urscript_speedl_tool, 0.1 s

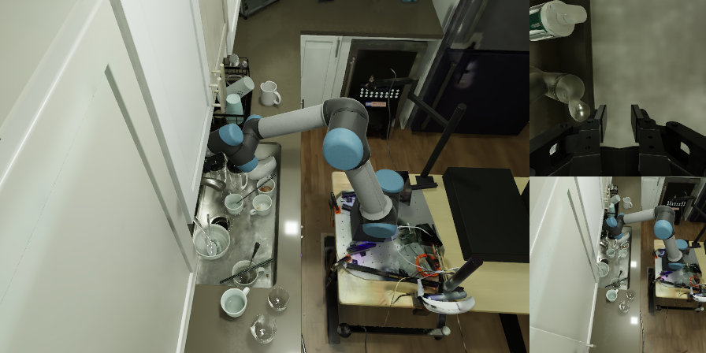R -339 1138 873, -82 58 4, -57 -82 3, 26. Camera 1425, 0 82 58, 100 0 0

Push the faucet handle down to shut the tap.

speedl(in_tool([-0.001, 0.003, 0.002, 0.00, 0.00, 0.00]), a=5)
rq_move(255)
